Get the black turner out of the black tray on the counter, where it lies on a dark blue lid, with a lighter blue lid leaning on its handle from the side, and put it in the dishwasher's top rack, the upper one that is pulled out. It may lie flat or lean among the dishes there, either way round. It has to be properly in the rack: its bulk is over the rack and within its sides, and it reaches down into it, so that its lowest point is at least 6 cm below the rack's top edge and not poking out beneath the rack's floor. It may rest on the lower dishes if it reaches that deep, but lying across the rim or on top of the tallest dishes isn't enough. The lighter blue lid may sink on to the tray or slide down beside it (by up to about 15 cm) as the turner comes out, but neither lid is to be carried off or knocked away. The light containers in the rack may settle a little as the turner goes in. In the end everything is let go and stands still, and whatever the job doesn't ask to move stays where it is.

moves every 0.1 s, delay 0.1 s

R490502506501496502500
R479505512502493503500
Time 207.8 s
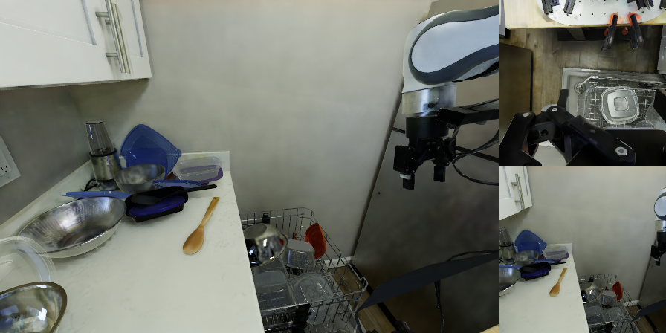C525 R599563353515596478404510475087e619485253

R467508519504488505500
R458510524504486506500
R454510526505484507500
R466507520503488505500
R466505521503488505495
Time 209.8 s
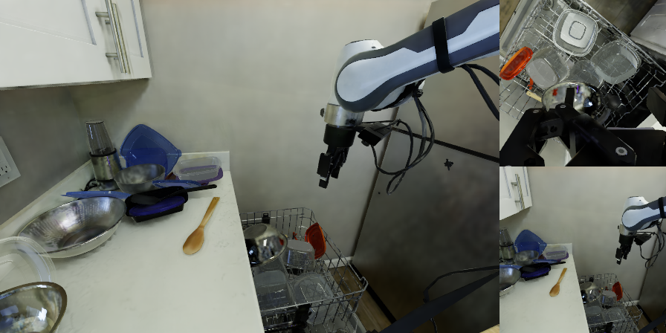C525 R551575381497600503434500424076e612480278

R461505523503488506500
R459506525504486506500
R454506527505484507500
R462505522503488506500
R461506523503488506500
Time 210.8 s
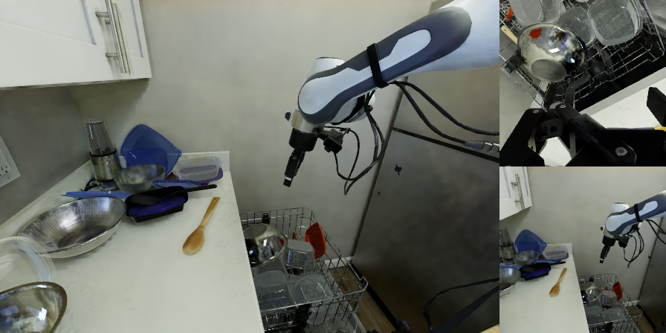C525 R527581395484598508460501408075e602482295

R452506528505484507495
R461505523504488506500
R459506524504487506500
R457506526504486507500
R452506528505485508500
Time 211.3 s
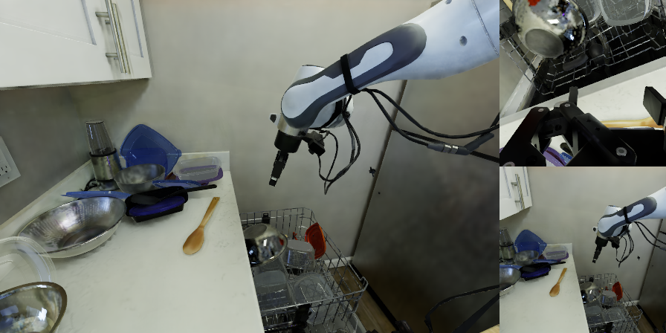C525 R514584402477597510475504403070e596485304

R461505524504488507500
R460506525504488506500
R458506526505486507500
R452505529505485508500
R461504524504488507500
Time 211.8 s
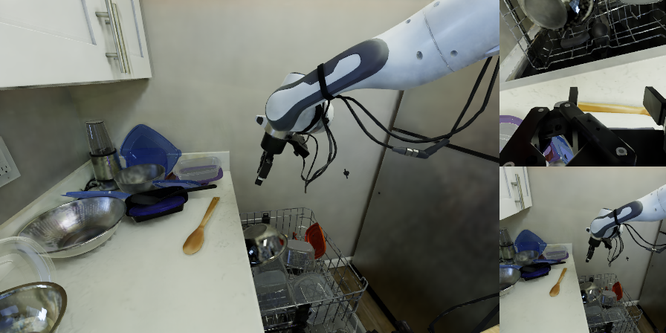C525 R501587409469595510490507401070e591489312

R460505526504488507494
R458505528505486507494
R453505531506485508500
R462504527504488507500
R460505528504488508500
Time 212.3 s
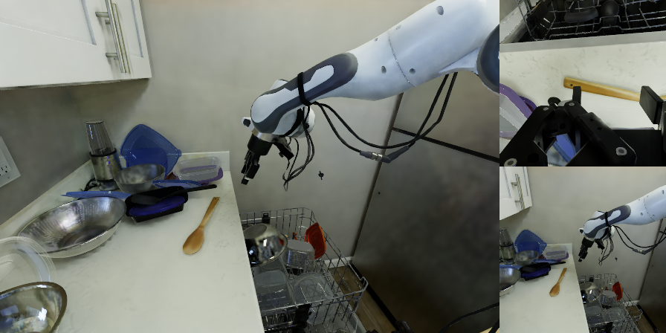C525 R488590415462592509505512401064e585496321

R458505530505487508500
R453505532505485509500
R461503527504488508500
R461504527504488508500
R463503526504488507500
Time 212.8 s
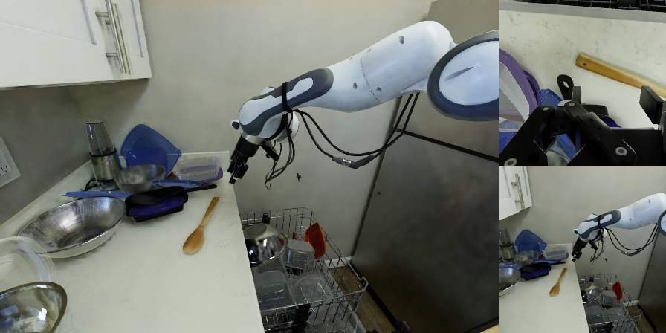C525 R476593423455589508519518403064e580505330

R463502524503488507500
R466502522503489506500
R473501518502490505500
R477500516501491504495
R481499513501492504495
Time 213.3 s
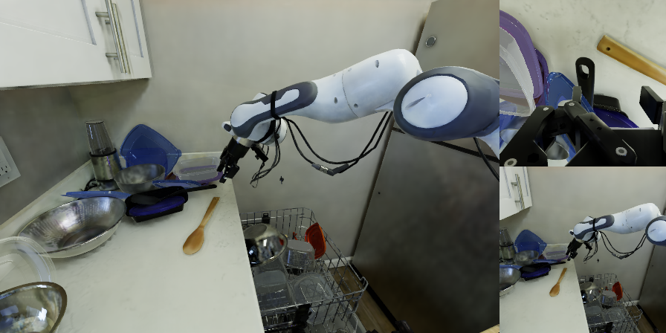C525 R466595429450586506528523407063e576515337

R484498512501493503500
R486498510501494503500
R488498509501494502500
R488498508501494502500
R489499508501494502500
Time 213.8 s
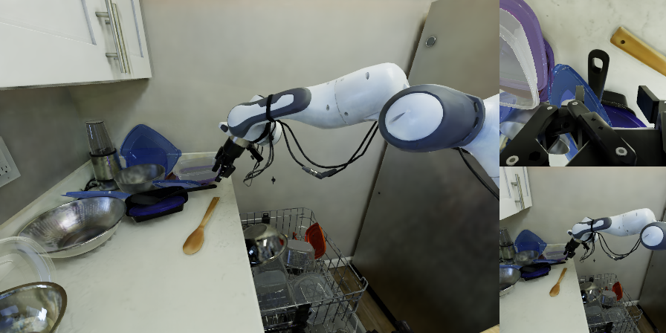C525 R462596432447585505532525409059e573521340

R491499507501495501500
R494498506500496501500
R496498504500497500500
R497497503
R497497502
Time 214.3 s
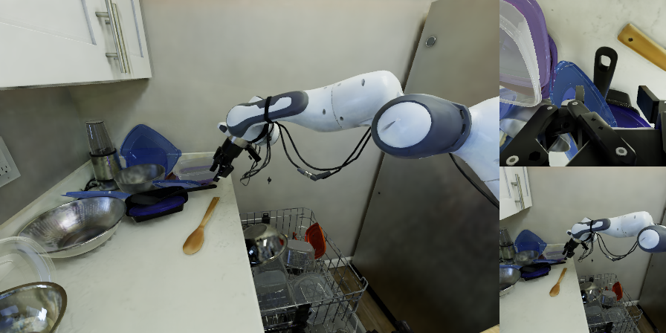C525 R460596433446584504533525409059e572524341

R498497501
R498497501
R499499501
hold
hold
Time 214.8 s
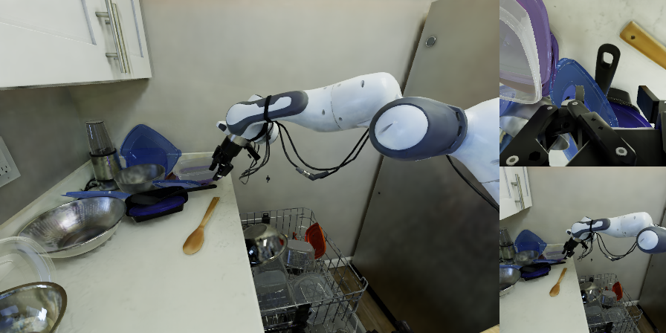C525 R460596434446584503535526410059e572525342

hold
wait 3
R498511501
R494523502
R494522502
R491525503
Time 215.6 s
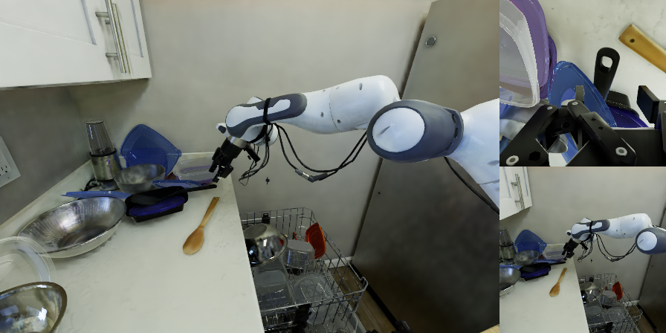C525 R459600433447585501536524410059e571528343

R488523504
R487521505
R487518506503501502500
R487515507503501502500
R488512507503501502500
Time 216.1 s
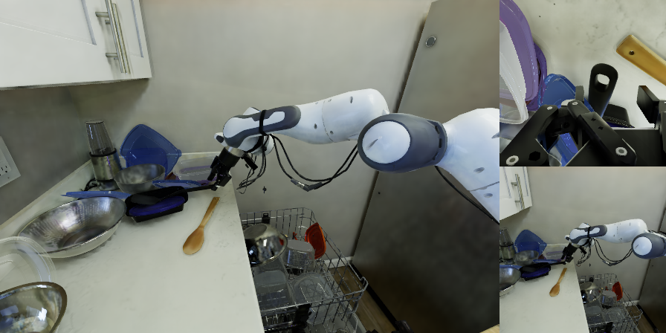C525 R457608433447585500537523410059e569533344

R488509507503501502500
R488508506503501502500
R489508506503501501500
R489508506503501501500
R490507505502502501500
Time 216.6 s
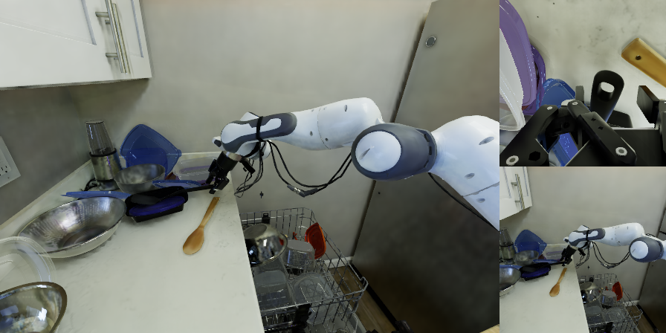C525 R455611433447585500538524410059e568537345

R492505505502502501460
R494503505502502501460
R495501505502502501460
R496500504502502501460
R496499504502502501464
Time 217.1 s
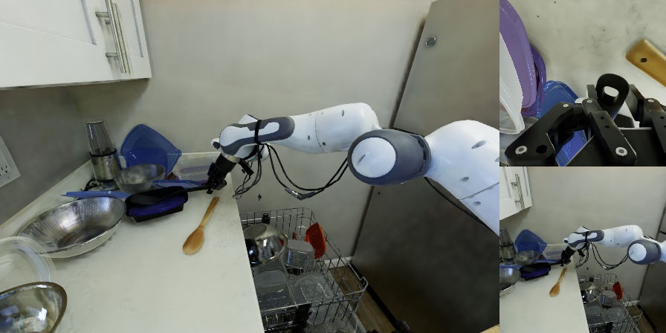C525 R454613434446584501537524411029e567540345

R496500503502502501470
R496500503502502501471
R497500502501502500471
hold
hold
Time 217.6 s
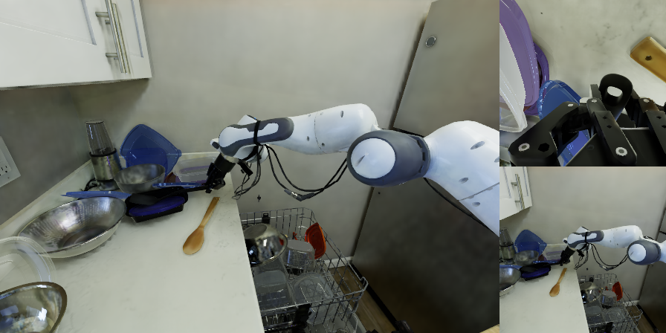C525 R453613434446584502537526411029e566540345

R501500502
hold
hold
hold
hold
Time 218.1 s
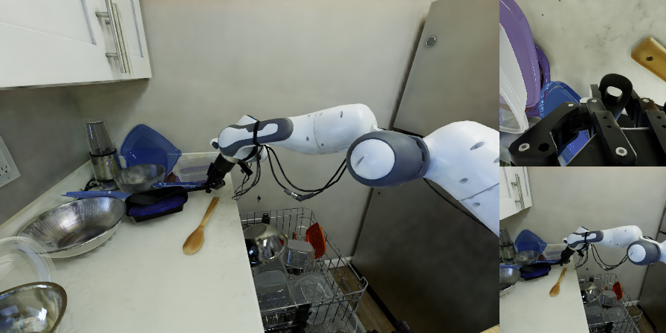C525 R453613435446584503536526410028e566540344

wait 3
R507494493
R514488487
R523480479
R532473471
R538468463
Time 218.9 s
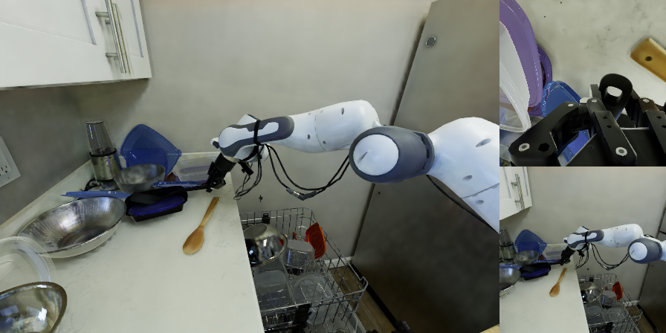C525 R455610434446584505534527410028e568534343

R542466458
R547468455498497500490
R550470454498497500490
R542479460499497499490
R547484465498499499490
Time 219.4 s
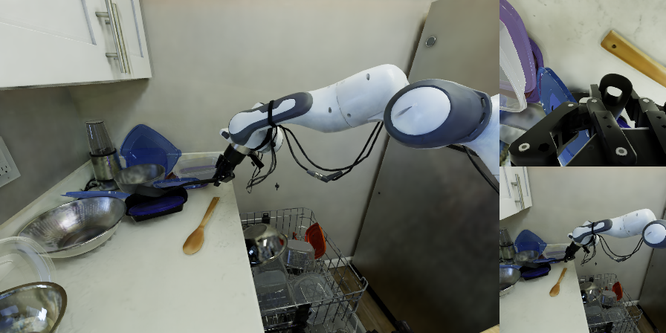C525 R466599427446584504533526409028e577517339

R550487468497500498490
R548489472497500499490
R550490476497501498490
R548492478496501498490
R544494479496500499490
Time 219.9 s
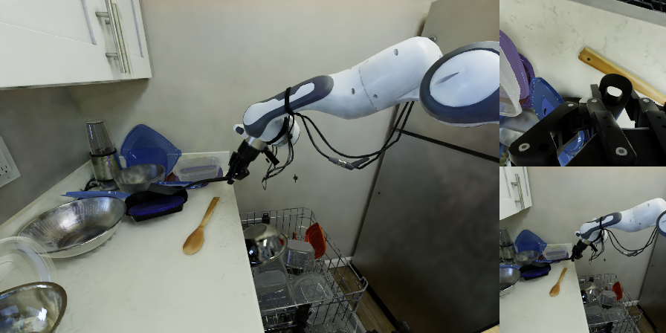C525 R479596424448585504530522407028e584506334

R539495479496500499490
R532495479496499499490
R527495478496498499490
R523495478496497499490
R521495479496497500490
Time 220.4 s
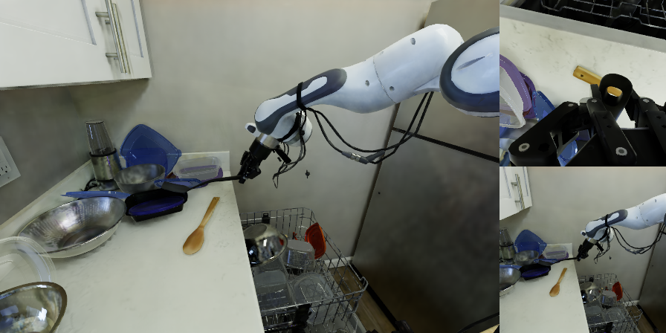C525 R489595424450586504527520406028e588502332

R520495480496498500490
R519496480497498500490
R519496480497497500490
R518496480497497500490
R515495480497497500490
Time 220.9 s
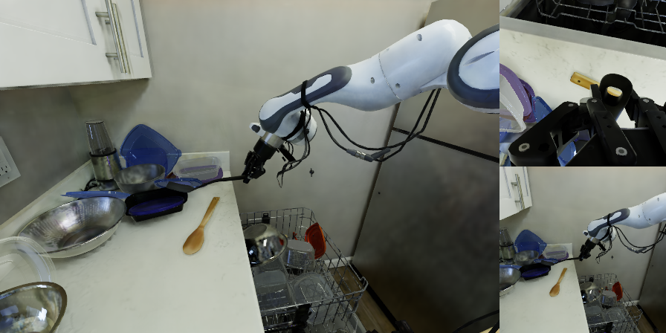C525 R493595424451587503526518405028e590500331

R512495480497497500490
R510496480497496501490
R509496480497496501490
R509496481498496501490
R509496481498496500490
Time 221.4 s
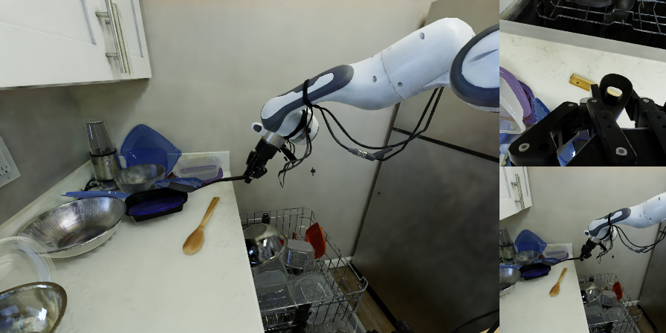C525 R494595423450587502526517405028e591499330

R508496483498497500490
R506498487
R503500492
R501502496
R500502500
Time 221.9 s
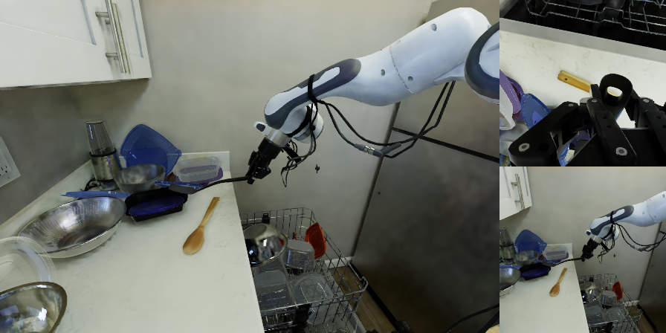C525 R496593418450587499529516405028e592497327

R499502502
R498501503
R498500503
R498500503
R498500503
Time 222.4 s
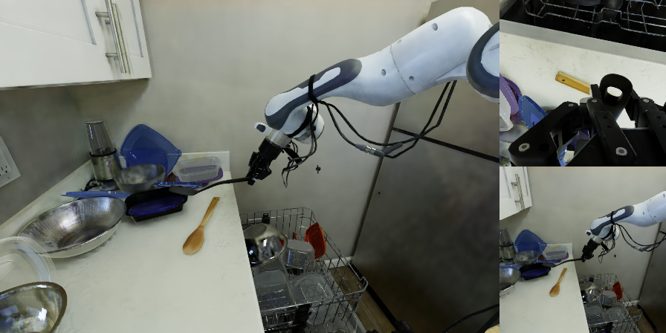C525 R496594418451587499529515405028e592497327

R498500503
R497500503
R498500503
R497500503
R498501503
R498501502
R498502502
R498502502
R498501501
hold
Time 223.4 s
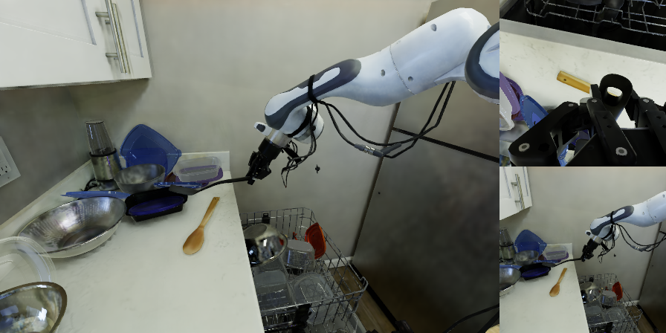C525 R496594419450587499528515405028e592497328

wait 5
R513501499
R525503499500502500490
R539504497
R551504495500503499490
R557502492500503498490
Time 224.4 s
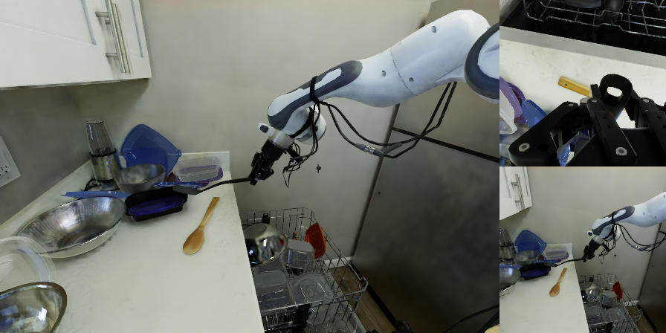C525 R502596420450586499526514405028e594496327

R559500488500503498490
R559499485500503498490
R559500484500502498490
R546499484
R547500484500501498490
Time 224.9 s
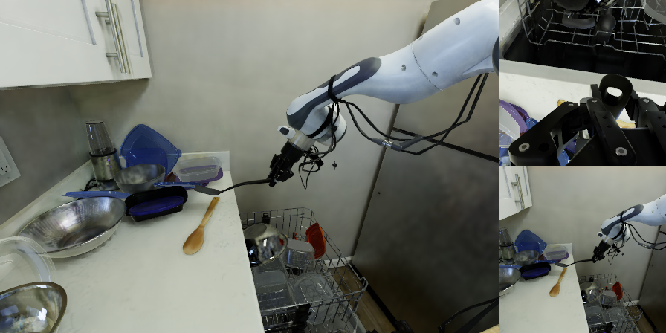C525 R520597420450587501522514404028e600492323

R548500484500502499490
R554500484499502499490
R546499485
R547499485499501498490
R548500484499501498490
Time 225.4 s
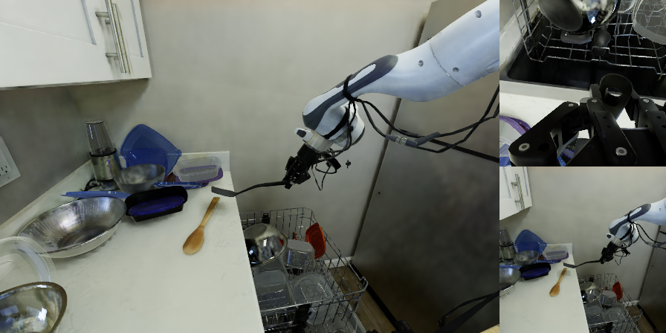C525 R534599419451587502520513403028e603489319

R552502483499502499490
R543501484
R543505483
R543509483499501499490
R547514483498501499490
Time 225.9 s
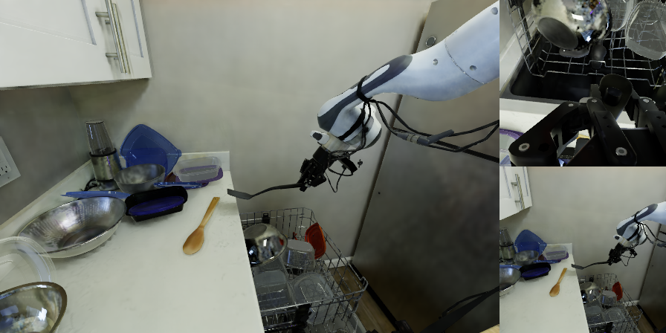C525 R548602418452588503517513402028e606488316

R538511485
R534516486499501500490
R531522487
R532530487499501500490
R526526491
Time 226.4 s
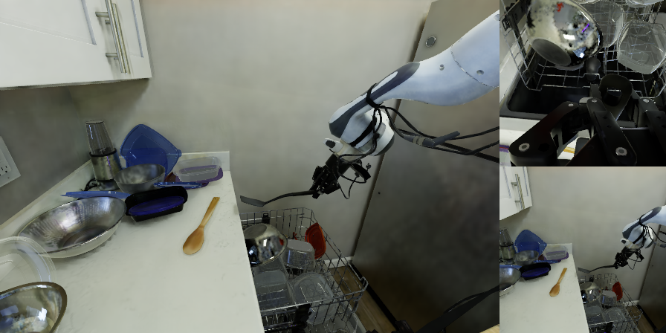C525 R560609415452588502516510402028e608488317

R522532494
R517538497
R517545497
R514537498
R512540499
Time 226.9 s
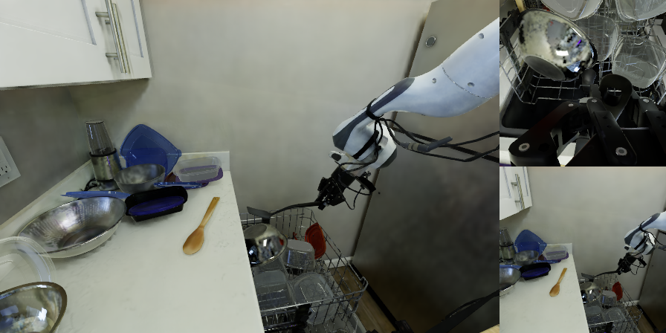C525 R565622414452588501515509402028e609491322

R510541500
R508546500
R506537500
R504539501
R501540503
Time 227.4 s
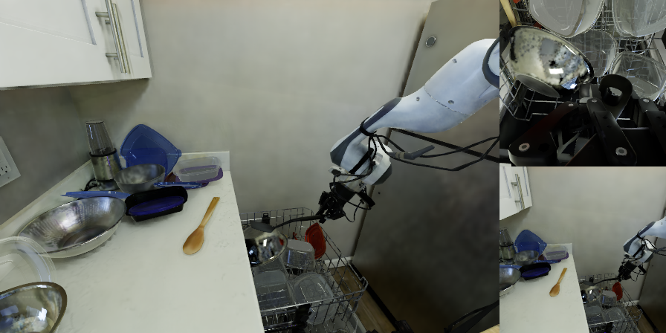C525 R567636413453588501515509401028e610497331

R500545504
R500535504
R496537503502501501490
R492539503502501502490
R489542502502501503490
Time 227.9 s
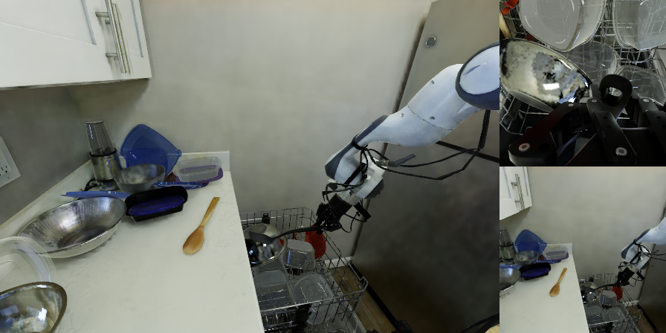C525 R566650412453588502514509401028e610505340

R484545500501500504490
R479545500501500505490
R477542500501500505490
R474540500501501505490
R472538500501501505490
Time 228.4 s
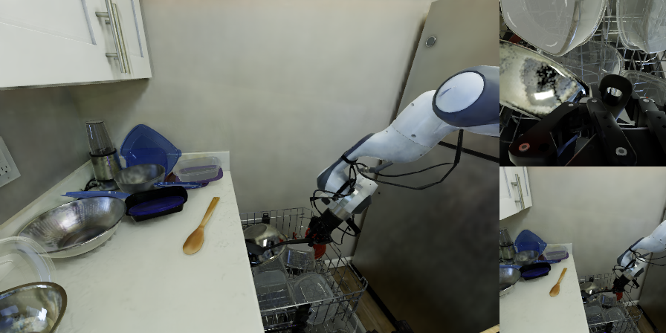C525 R557665410448585501514509401028e611516349

R472535500501501505490
R474537500501500505490
R477539501501500505490
R483535502501501504490
R489534503502501503490
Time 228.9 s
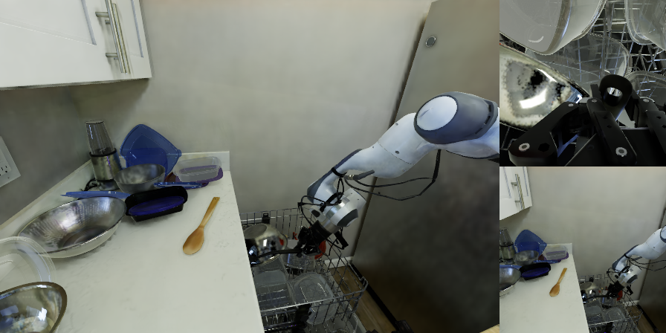C525 R547678409443582499513509401028e612529356

R494530504e513535513
R497526504e514531510
R499521503
R501518503
R501515502
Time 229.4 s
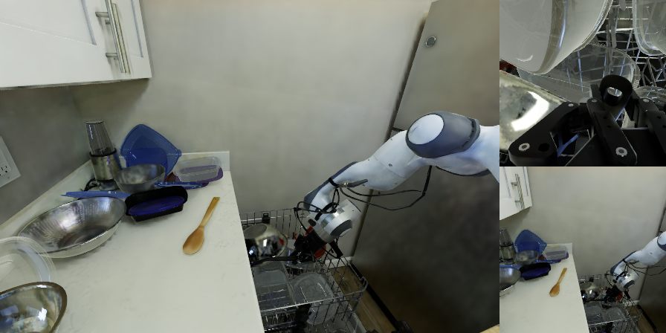C525 R545687409441581501511509401028e614539360

R501513502
R501512501
R502512501e511515503
R502512500e512515503
R502510500
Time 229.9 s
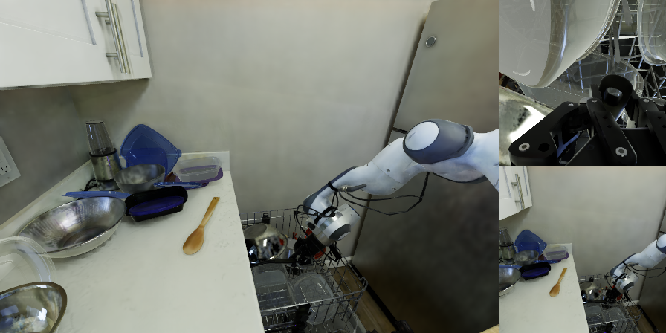C525 R545691410441581501512510401028e615543361

R502507500
R502503500
hold
hold
hold
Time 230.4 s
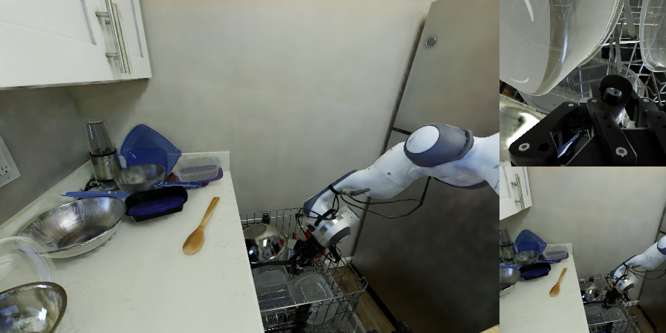C525 R545693410441581502512511401028e617546361

R502501498
R502501497
R502500497
R501500497
R500499498
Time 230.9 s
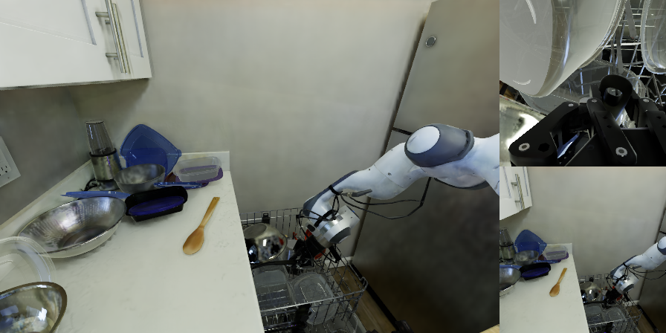C525 R545693410442581502512511401028e617546361

R500499498
hold
hold
R500499500500500500520
R500499500500500500520
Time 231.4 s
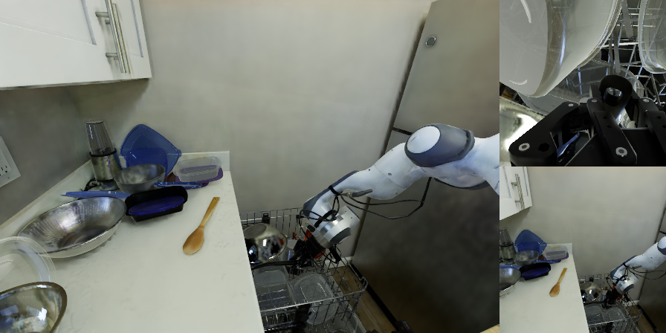C525 R545693410442581502512511401028e617546361

R500499500500500500520
R501499500500500500513
hold
hold
hold
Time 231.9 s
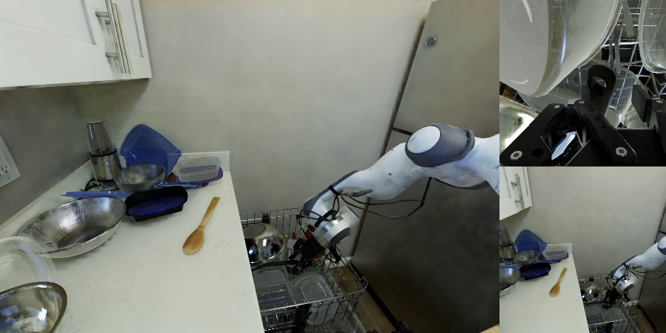C525 R545693410441581502512511401048e618545361

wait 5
R506488500
R512478500
R520461500
R525447500
R525433499499500501512
R524423498498499501512
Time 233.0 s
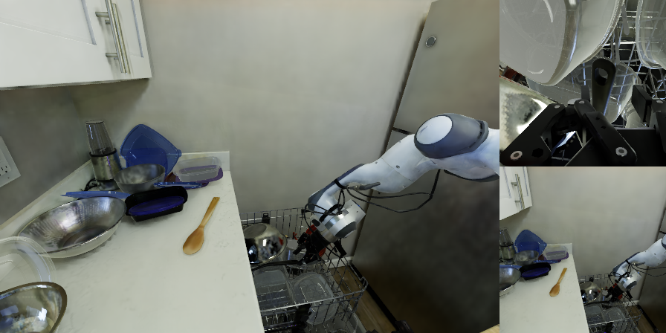C525 R552683412442582504512513401050e620535358

R522418497497499501521
R521415496497499501512e505427459
R522417495497498500521e503431455
R522419494497498500512
R519430493498499500515
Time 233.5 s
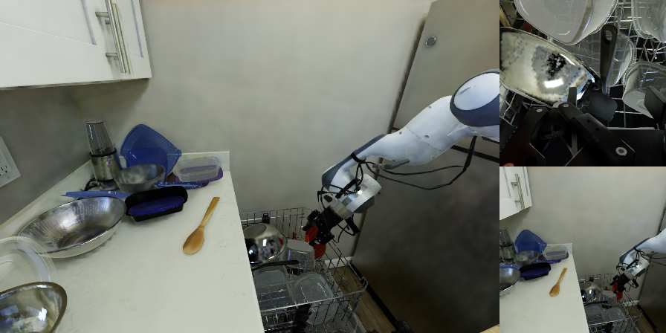C525 R560654415442581503511512401080e623514347

R515441493498499501508
R508461492498499501505
R503478493
R499489494
R496495496498498501500
